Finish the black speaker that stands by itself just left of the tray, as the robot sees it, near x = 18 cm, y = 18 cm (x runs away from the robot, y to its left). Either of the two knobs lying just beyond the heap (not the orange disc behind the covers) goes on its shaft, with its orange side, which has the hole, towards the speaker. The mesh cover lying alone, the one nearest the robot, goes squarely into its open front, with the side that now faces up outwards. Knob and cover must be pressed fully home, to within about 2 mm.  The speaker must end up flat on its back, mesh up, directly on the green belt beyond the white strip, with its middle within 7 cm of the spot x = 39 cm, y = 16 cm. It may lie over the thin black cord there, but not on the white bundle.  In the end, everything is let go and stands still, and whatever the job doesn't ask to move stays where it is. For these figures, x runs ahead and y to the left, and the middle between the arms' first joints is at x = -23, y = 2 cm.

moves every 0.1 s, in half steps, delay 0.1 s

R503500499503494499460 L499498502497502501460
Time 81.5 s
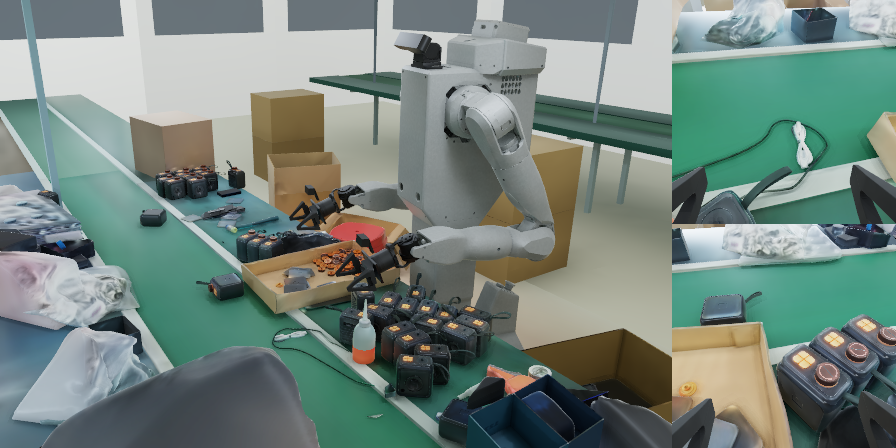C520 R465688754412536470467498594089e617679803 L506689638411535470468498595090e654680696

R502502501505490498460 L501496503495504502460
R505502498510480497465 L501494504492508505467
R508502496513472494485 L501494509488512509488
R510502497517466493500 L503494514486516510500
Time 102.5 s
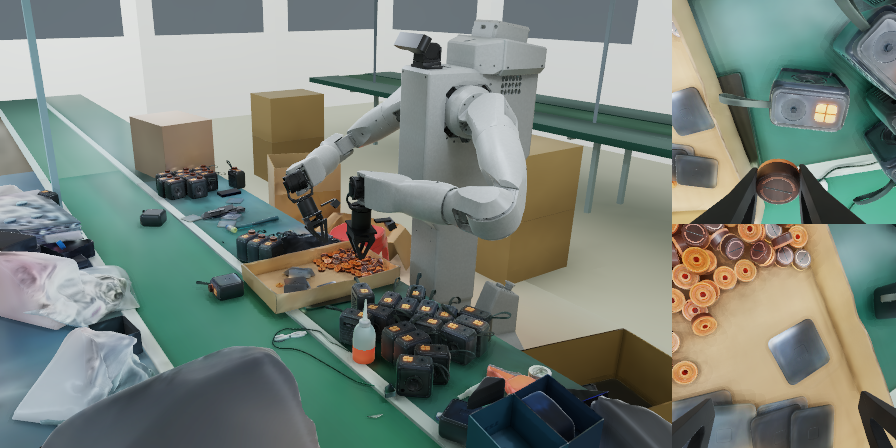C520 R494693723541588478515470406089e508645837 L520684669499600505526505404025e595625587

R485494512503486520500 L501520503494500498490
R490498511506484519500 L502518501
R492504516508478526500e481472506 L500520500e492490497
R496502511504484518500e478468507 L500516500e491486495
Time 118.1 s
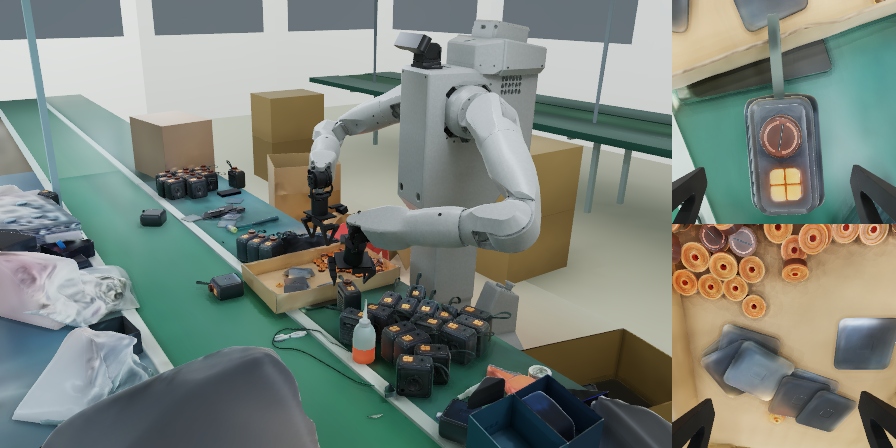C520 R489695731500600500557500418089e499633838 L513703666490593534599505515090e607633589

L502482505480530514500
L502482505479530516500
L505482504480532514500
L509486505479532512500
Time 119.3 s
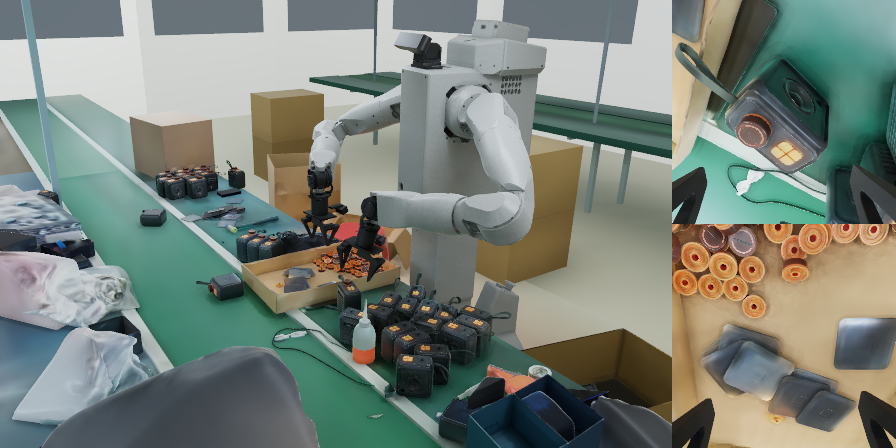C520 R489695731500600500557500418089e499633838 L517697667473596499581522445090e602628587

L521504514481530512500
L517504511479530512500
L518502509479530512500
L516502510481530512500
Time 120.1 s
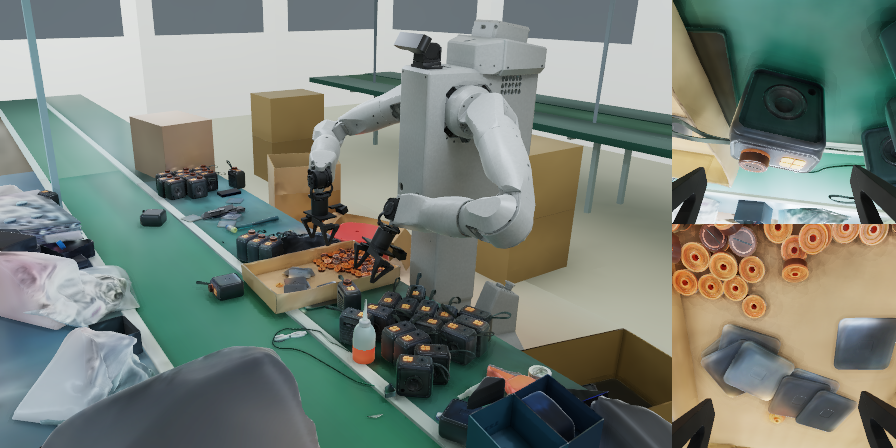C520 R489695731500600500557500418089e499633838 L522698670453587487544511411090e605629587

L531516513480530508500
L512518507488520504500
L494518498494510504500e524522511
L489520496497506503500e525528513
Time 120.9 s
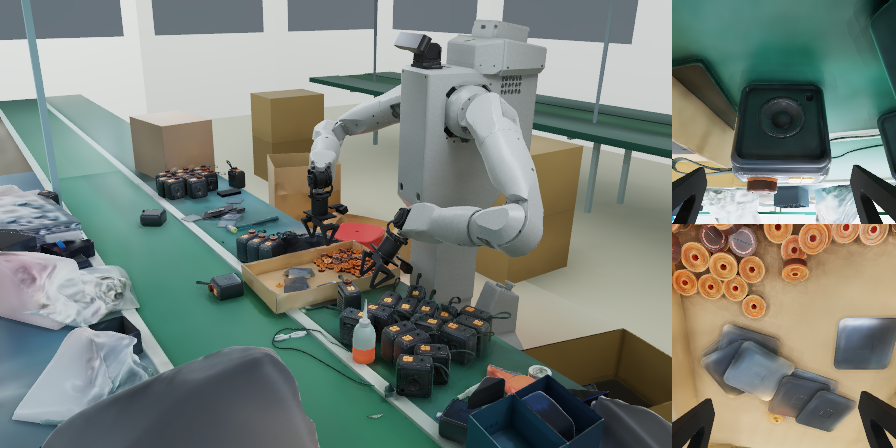C520 R489695731500600500557500418089e499633838 L525705671445582486526501403090e612635590

L490512498
L492508499e505512508
L494504500e506512506
L501504504
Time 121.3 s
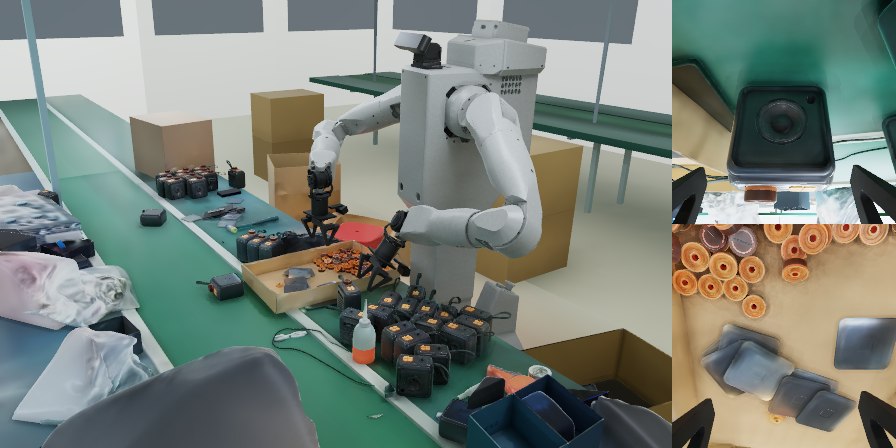C520 R489695731500600500557500418089e499633838 L522706670444582485526501404090e611636590

L509508505
L505502504
hold
hold
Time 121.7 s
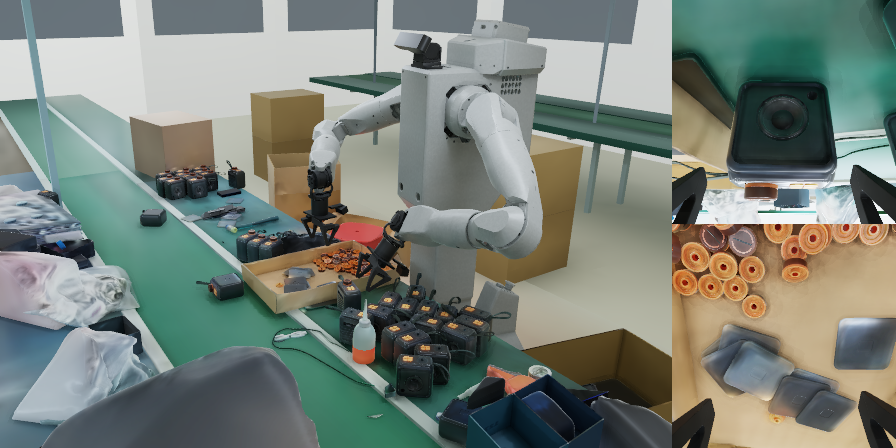C520 R489695731500600500557500418089e499633838 L522706670444582485526501403090e612637591

L500508500
L496514499
L491526495
L485534495
L491524497
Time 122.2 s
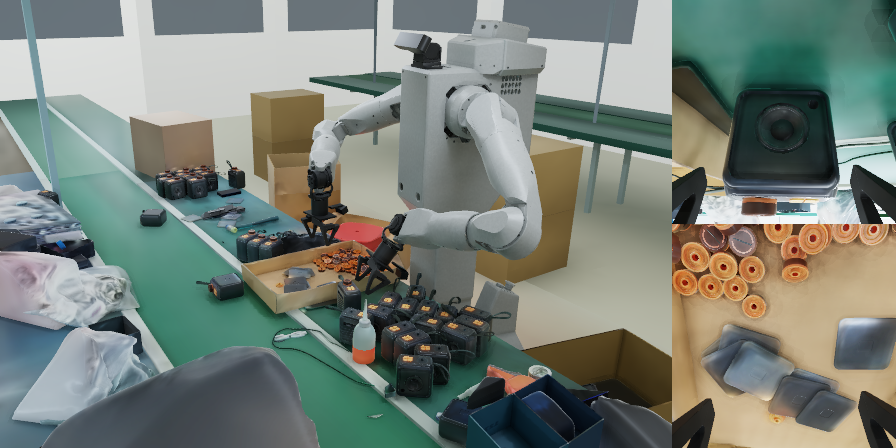C520 R489695731500600500557500418089e499633838 L521709670445582486526501403090e611637591

L490518498
L488518498
L486520497
L491516497
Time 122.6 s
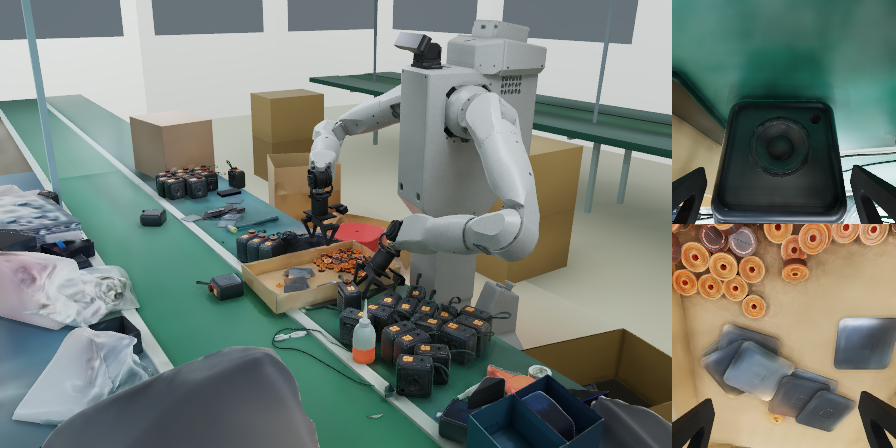C520 R489695731500600500557500418089e499633838 L519714669445582486526501403090e610639592

L492512499
L492512499
L490512498
L492510499
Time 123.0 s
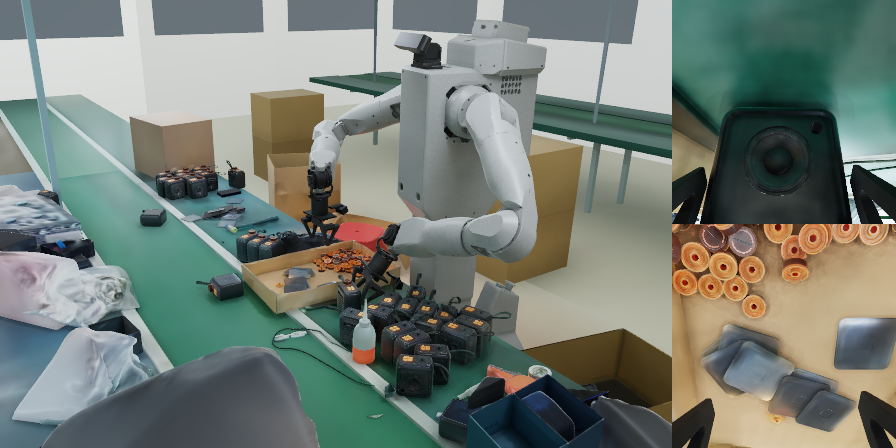C520 R489695731500600500557500418089e499633838 L518717669445582486526501403090e609640593

L494508500
L494508500
L496504501499500502481e504510506
L497502501499500502481
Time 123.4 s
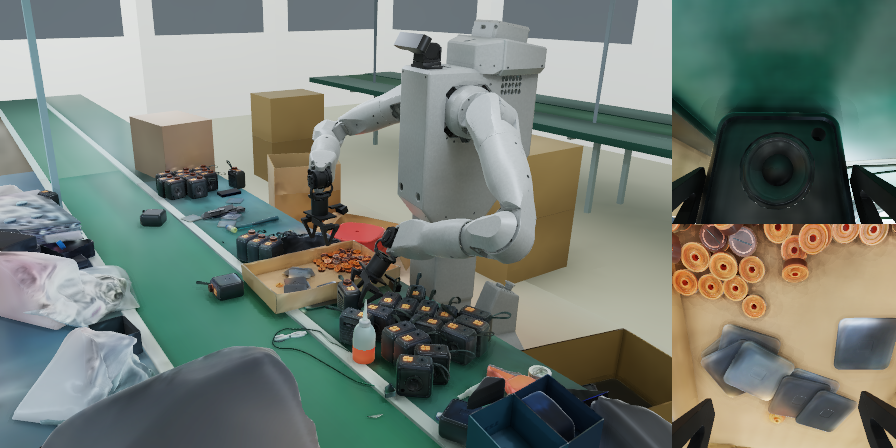C520 R489695731500600500557500418089e499633838 L516718668445582486526501403088e609641593

L503504503500500500485
L500502500500500500485
L498500499500500500485
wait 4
L500490500
L498480499501498498490
L496454499505490493490
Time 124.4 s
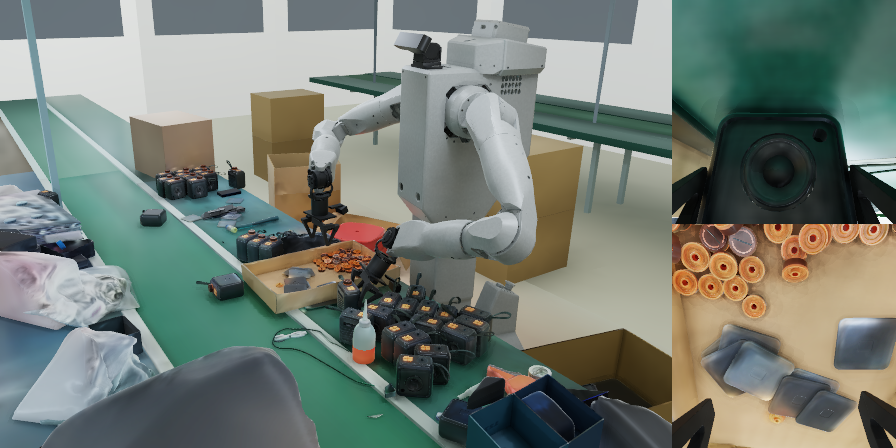C520 R489695731500600500557500418089e499633838 L517718668445582485526500403087e609641594

Re487478500 L490430498510482491490
Re485474501 L472420496513476494490
R492494499 L465426490515470493490
R494494498 L471450492517468489490
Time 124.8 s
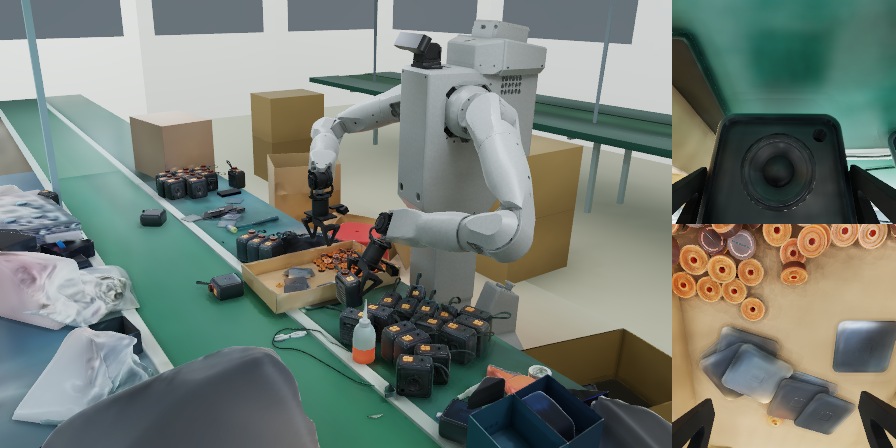C520 R489695731500600500558500418089e498630838 L515708668455588485539504408087e607640593

R505506504 L472466496517470487490
R506504502 L468474499517470487490
R503504503e487478500 L468474495516468486490
Re485476499 L467474490515468488490
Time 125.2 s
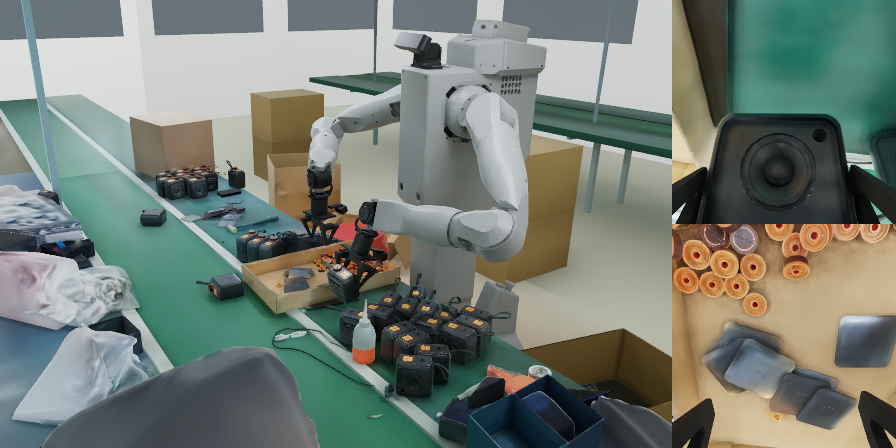C520 R489695731500600500557500418089e497630838 L511702666469594487560509420087e601641594

R492492497 L467474492515470488490
R495494496 L469474493516470486490
R504504501 L469474493516468486490
R506504502 L468474495517468487490
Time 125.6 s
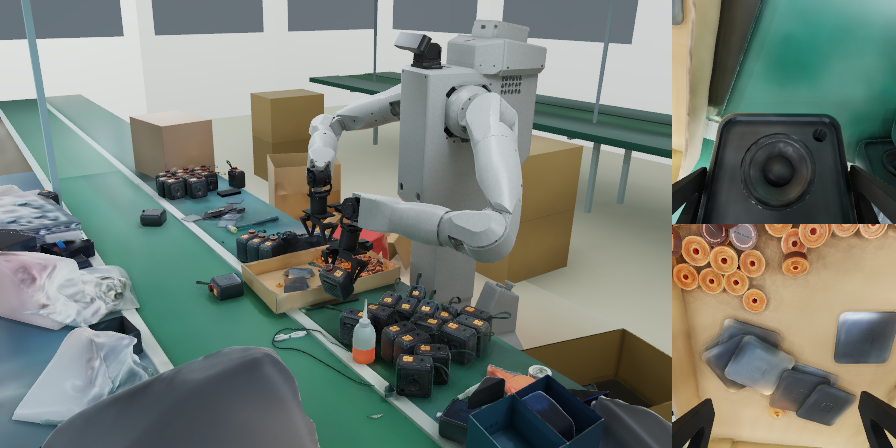C520 R488694731499600500557500418089e496627838 L505698664482598492577509437087e595642596

R504502501 L470476495517468487490
Re490484498 L470476494516468486490
Re490484498 L470476494516468486490
R496496499 L470476494517468487490e467484499
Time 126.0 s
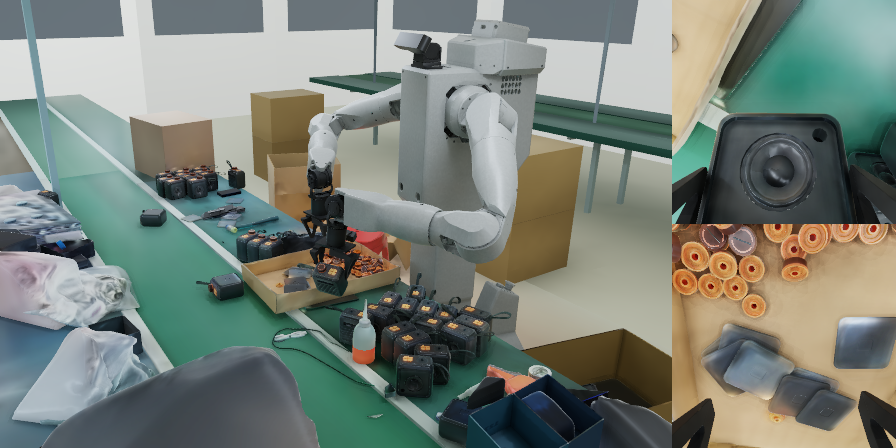C520 R490695731500600500558500418089e495626838 L499695663493600501590507458087e590643598

L469476493516468486490e466476494
L462472486516468491490
R502504501 L460476488517468493490
L459490490519470500490
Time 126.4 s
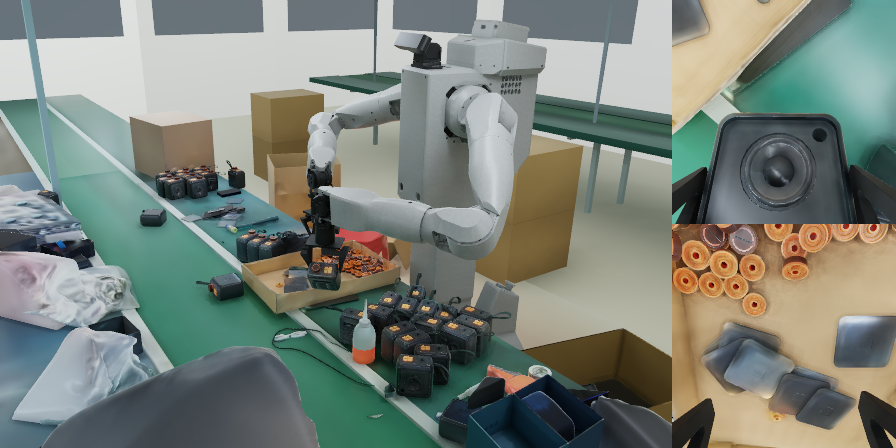C520 R489695731500600500557500418089e495625838 L493691661500599513598502480087e585641598

L464504493522470504490e505500498
L464510493523470506490e513504498
Re494488500 L466510488521470506490
Re494488500 L460506481520468509490
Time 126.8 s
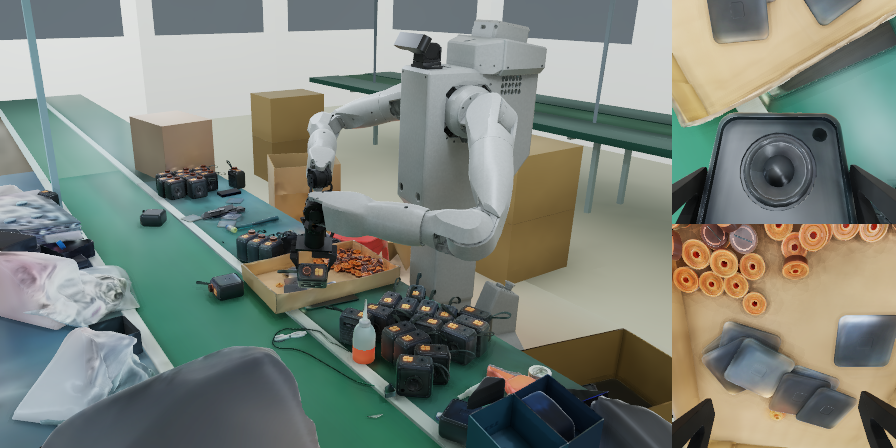C520 R489695731500600500557500418089e494625838 L484691661492596528600507502087e586643599

R496496499 L460510486523468508490
R498496499 L465512492523470506490
L463512495523470508490
L465512498523470508490
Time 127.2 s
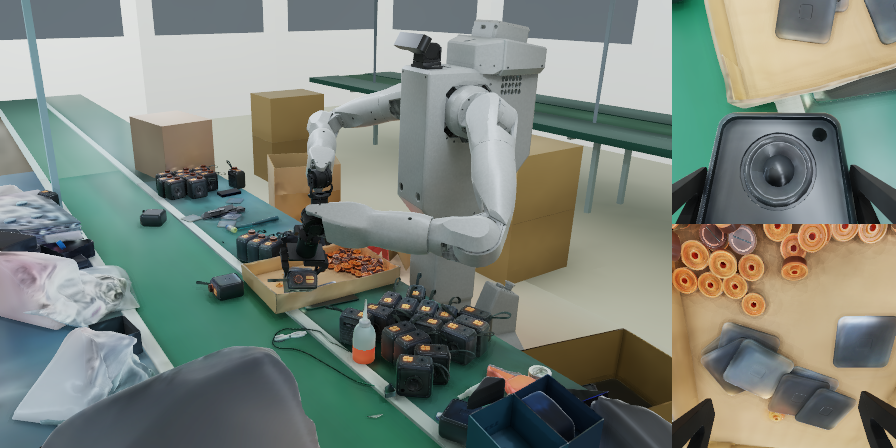C520 R489695731500600500558500418089e494624838 L475693656478590538596512526087e590648602

L463510495524470509490
R503502492 L462510493524472509490
R505506485 L463512495523472508490
R515512463 L463512497523470506490
